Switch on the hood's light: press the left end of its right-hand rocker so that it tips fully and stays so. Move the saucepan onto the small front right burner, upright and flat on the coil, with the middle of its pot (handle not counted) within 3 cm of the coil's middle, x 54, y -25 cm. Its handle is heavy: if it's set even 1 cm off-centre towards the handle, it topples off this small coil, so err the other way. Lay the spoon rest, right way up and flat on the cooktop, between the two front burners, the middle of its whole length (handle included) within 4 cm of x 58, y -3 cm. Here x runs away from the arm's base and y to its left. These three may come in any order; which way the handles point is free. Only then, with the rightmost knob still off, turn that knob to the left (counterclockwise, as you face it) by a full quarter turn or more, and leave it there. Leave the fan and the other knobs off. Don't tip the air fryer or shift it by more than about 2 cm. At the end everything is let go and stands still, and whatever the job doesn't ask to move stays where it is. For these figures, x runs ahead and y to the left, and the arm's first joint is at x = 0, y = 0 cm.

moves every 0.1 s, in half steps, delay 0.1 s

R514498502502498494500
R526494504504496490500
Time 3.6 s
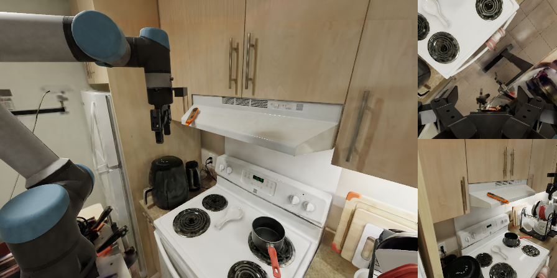C519 R464543384498600498499498400085

R564488513508490474488
R598482519512484460488
R642474527519476442475
R674468534523472428475
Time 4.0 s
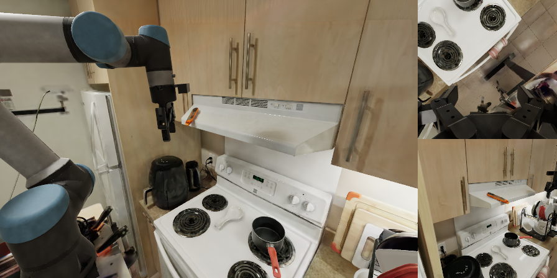C519 R472541386511599502504502400077

R696462538525468418471
R708458540525466414474
R714456540527464410470
R714456540527464410475
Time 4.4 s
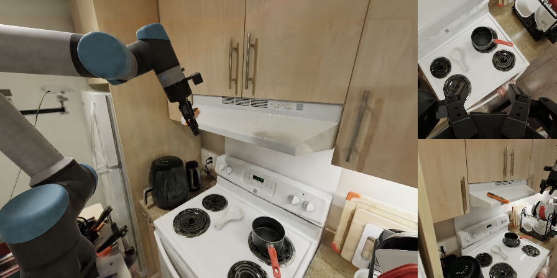C519 R497536391543589516519509402051

R714456540527464408470
R714456540527464408475
R712456540527464408471
R712456540527464408475
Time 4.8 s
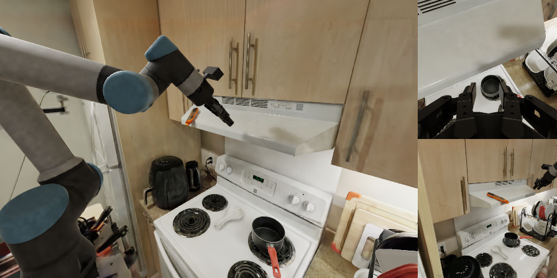C519 R524529396569564534537510408026

R704462544527466412475
R698468548527466418479
R679478556525470428487
R663490564525474440491
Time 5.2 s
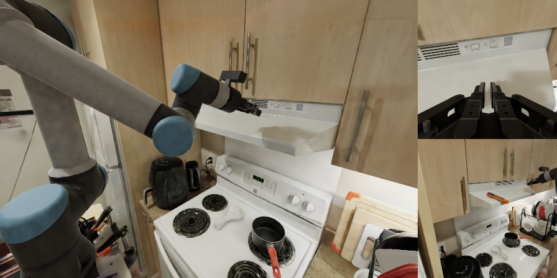C519 R549524402580531551552504415003

R629500557520480456500
R600506549518484468500
R564508535512490480500
R538506522508494490500
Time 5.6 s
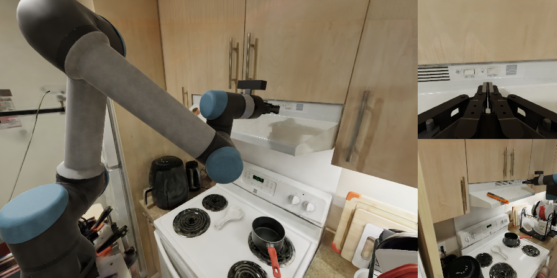C519 R563523408580513558559500419001

R520506512504496496499
R510504508
R504504504
R502504502
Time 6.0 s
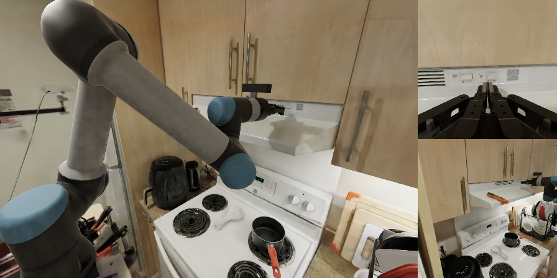C519 R567523410579509560560500420001

R500504502
hold
hold
hold
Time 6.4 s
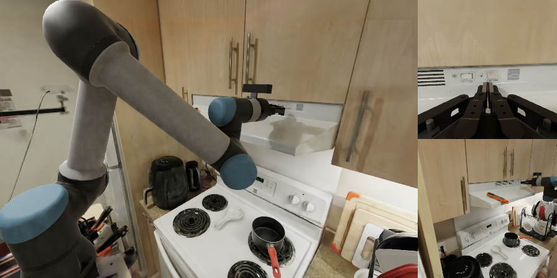C519 R567524410579509561561501421001

hold
R500500500
R502500502
R504500502
R506500502
R508500502
R508500504
R508500502
R508500502
R508498502
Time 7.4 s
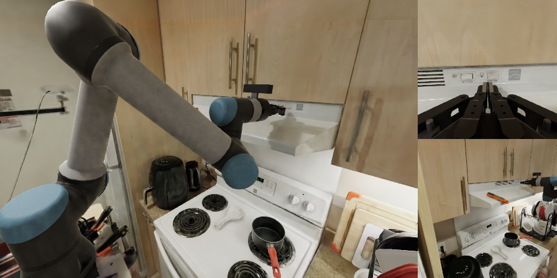C519 R568524411579509561561501421001

R508498502
R508498502
R510498502
R510498504
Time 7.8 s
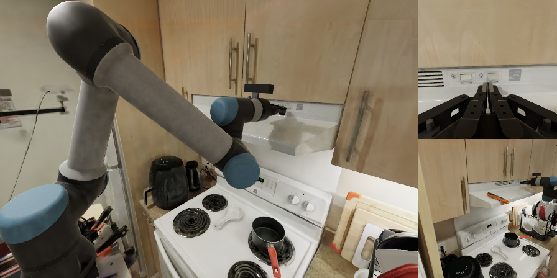C519 R569524411579509561561501421001

R508500502
R508500502
R508500502
R508498502
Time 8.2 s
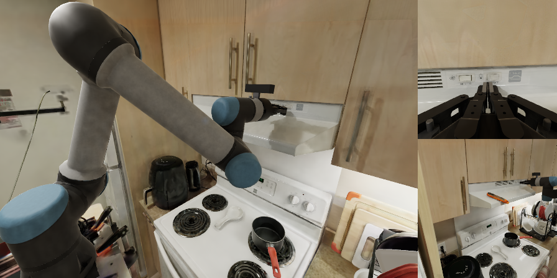C519 R569524412579509561561501421001

R508498502
R508498502
R510498504
R508500502
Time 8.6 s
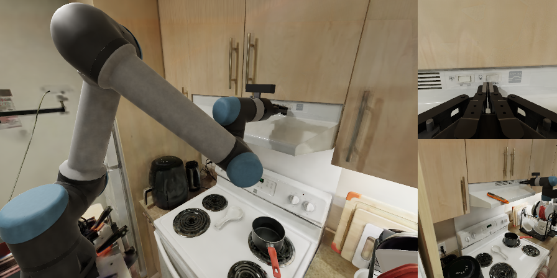C519 R570524412579509561561501421001

R508500502
R508500502
R508498502
R508498502
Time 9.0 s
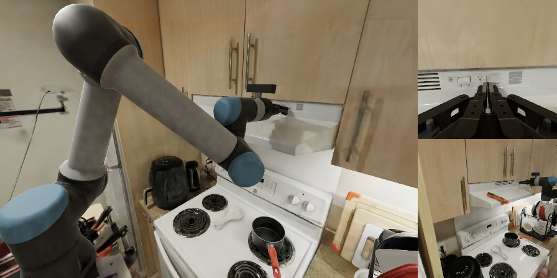C519 R571524413579509561561501421001

R510498502
R510498502
R508500502
R508500502
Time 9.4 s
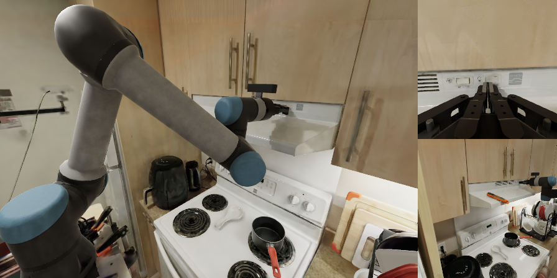C519 R572524413579509561561501421001

R506500502
R506500502
R506500504
R508500504
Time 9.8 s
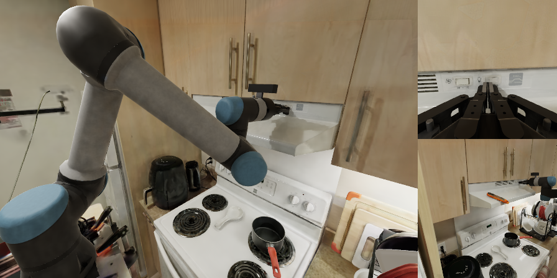C519 R572524413579509561561501421001

R508500504
R508500502
R500500500
R500500500
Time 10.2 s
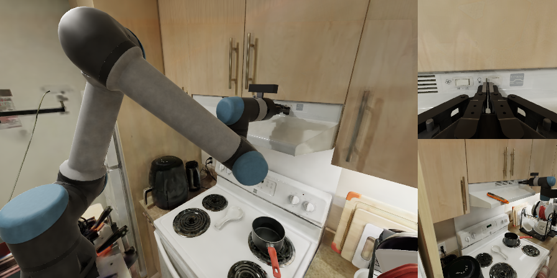C519 R573524414579509561561501421001

R500500498
R498500498
R496500496
R494500496
R494500496
R496498496
R496496496
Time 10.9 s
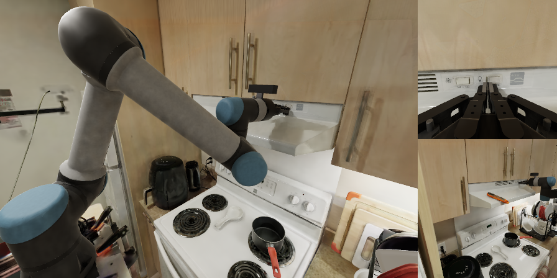C519 R572524414579509561561501421001

R498496496
R498496496
R498496496
R488498490
R478498484498500502499
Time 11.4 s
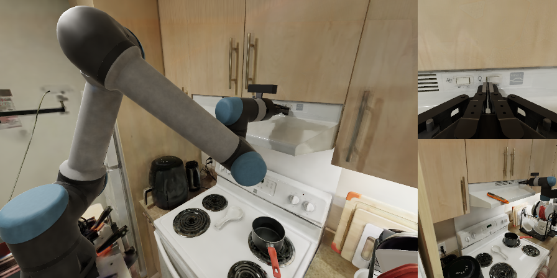C519 R572524413579509561561501421001

R444500463496500506499
R417500445494502508499
R379502421490502512499
R351504403488504514499
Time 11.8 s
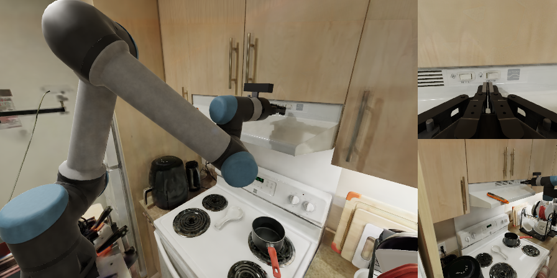C519 R566524409579511560560501420001

R337518400486504518499
R331530402486504520499
R339560422482502524514
R349588441480502526505
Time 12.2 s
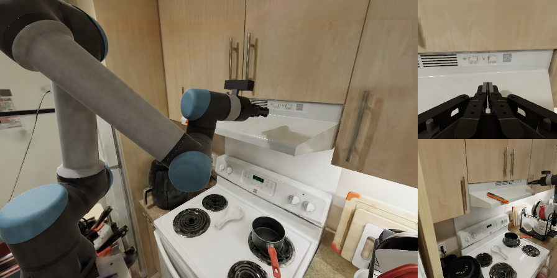C519 R548525397579520558559500419001

R364626471478500530512
R378658495476498534512
R394686517474496536510
R406702533472496538511
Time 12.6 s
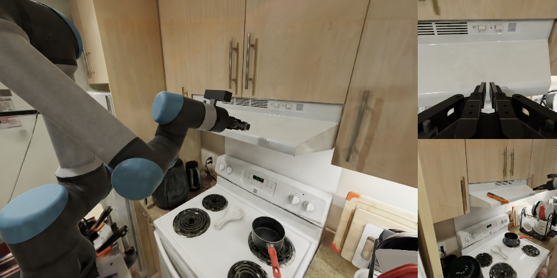C519 R529541393576536555559500419011

R422712549472494540515
R431718561470494540512
R447720574470496540512
R459722584470496540510
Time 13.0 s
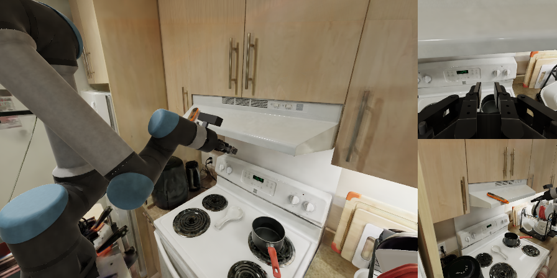C519 R520565398567554551560500420024

R473720596470496538510
R483720604470496538509
R493718610470496538510
R499716614470496538508
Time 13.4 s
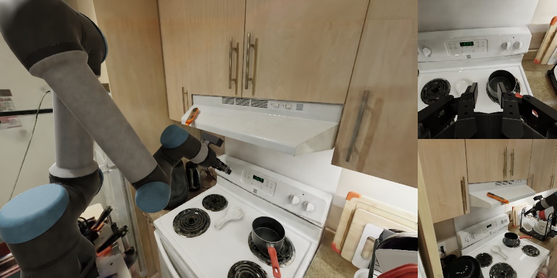C519 R517588408558568545561500421031

R501716616470496538509
R501718616470496538508
R501718616470496536509
R501718616470496536508
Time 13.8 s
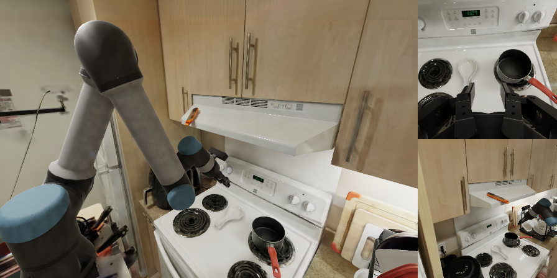C519 R517613421546581536562500422039

R501718616470496536509
R501718616470496538508
R501718616470498536508
R501718614470498536507
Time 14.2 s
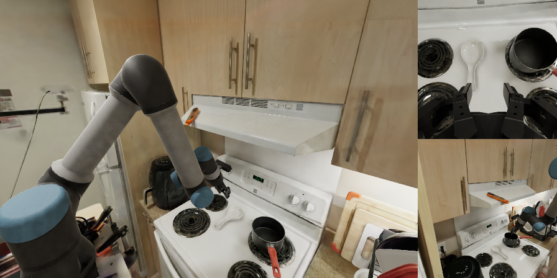C519 R518639435533591526563500423047

R505712606474498532507
R507706596478498526505
R513690580486498520500
R517678566490498512500
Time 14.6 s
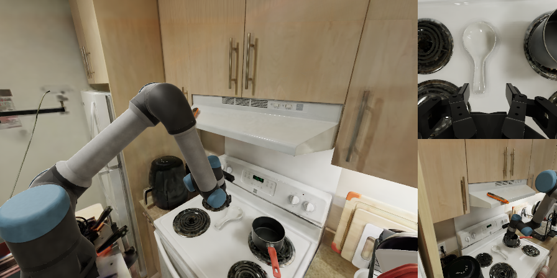C519 R519663448520597516564500423054

R516644550494498508500
R514614536
R508578522
R504550514
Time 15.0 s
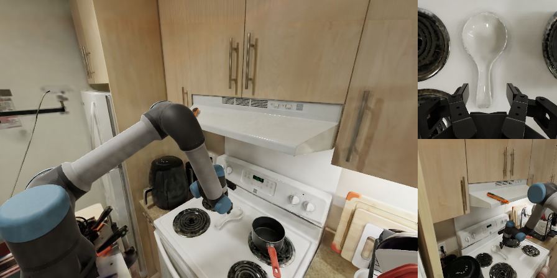C519 R521681454516598514564500423055

R500530508
R498520504
R496514502
R496512502
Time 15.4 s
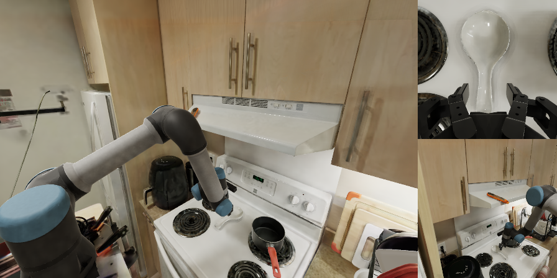C519 R522684455516598514564500424055

R496510502
R496506502
hold
hold
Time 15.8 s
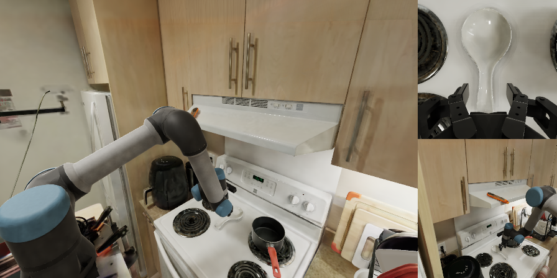C519 R522686456515598513565500424055

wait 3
R502504500
R504510502
R506528504
R510544508
R512562512502502498500
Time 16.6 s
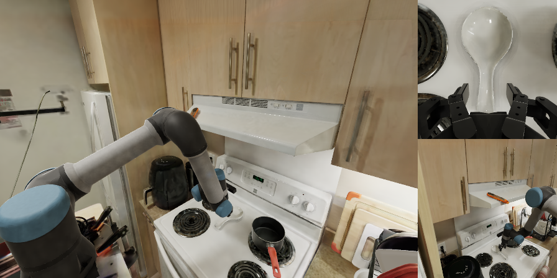C519 R522687456515598513565500424055

R516576514
R514578514
R514574514
R510560512500502500495
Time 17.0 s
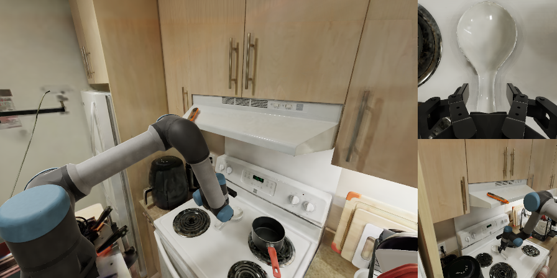C519 R523697458516598513564500423055

R508546508500502500495
R506528506500502500495
R504516504
R502508502500500500460
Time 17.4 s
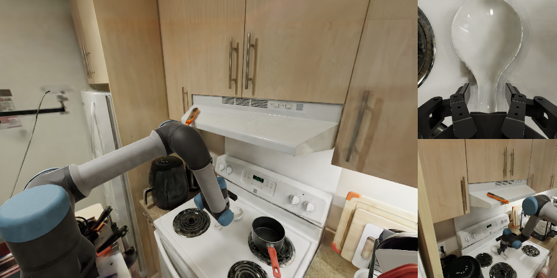C519 R524701459516598513564500423050

R500504500500500500460
R500502500500500500460
R500502500500500500460
R500502500500500500461
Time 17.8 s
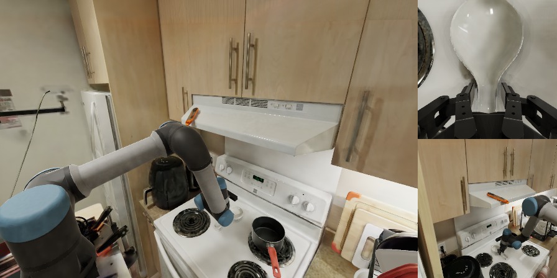C519 R524702459516598513563500423034

R500500500500500500472
R498484496500500500472
R496466492500500500472
R494450488
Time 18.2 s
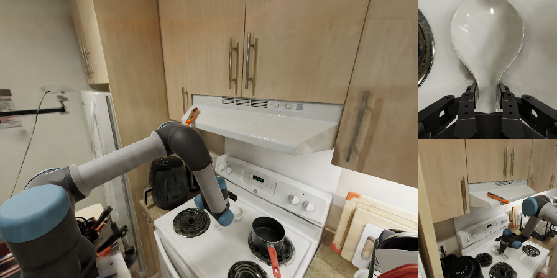C519 R524702459516598513563500423028

R496434486
R500442490
R502456492
R504470496
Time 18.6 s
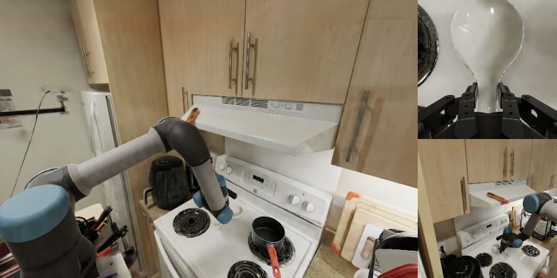C519 R523697457516598513563500423028

R504480498
R504484498
R504486500
R504488500
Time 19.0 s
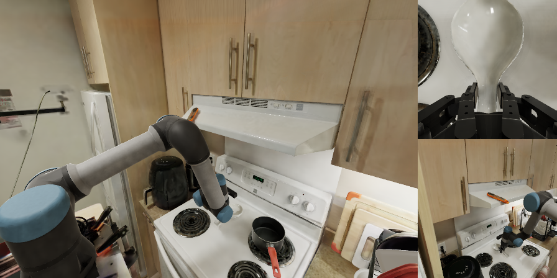C519 R523695457516598513563500423028

R504492500
R502496500
hold
hold
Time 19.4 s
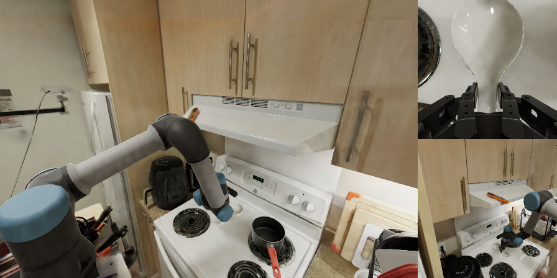C519 R524693457516598513563500423028

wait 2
R496502492
R492502484
R482504456
R473502434
R461502402
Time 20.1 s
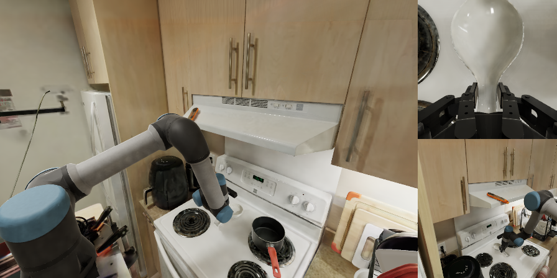C519 R523694454516598513563500423028

R453502376
R445502357
R441502347
R441504349
